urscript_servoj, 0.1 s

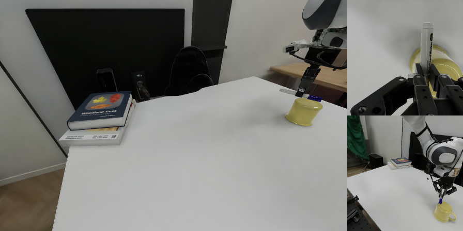R joints 17 31 -37 -120 30 141 120, 542 -202 126, 0 0 -100, 34 -94 0, 15. Camera 298 447 377, 75 -33 -58, -42 -91 -2
servoj([0.2949, 0.5492, -0.6495, -2.0877, 0.5304, 2.4663, 2.0916])
rq_move(212)

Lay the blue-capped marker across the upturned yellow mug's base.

servoj([0.2799, 0.5475, -0.7146, -2.1196, 0.5783, 2.4621, 2.2857])
rq_move(254)
